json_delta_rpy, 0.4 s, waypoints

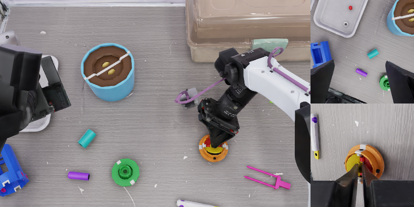R 274 -104 42, -41 52 -75, 88 0 -48, 8. L 281 284 257, 63 28 -73, 40 -92 -1, 90. Camera 0 8 856, 42 4 -90, 2 -100 -4

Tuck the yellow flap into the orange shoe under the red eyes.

{"right": {"position": {"x": 3.5, "y": 2.2, "z": -4.8}, "rotation": {"roll": -0.1, "pitch": -9.7, "yaw": 0.4}, "grip": 0.02}, "left": {"position": {"x": 0.2, "y": 0.0, "z": 0.2}, "rotation": {"roll": 0.0, "pitch": -0.1, "yaw": 0.0}}}
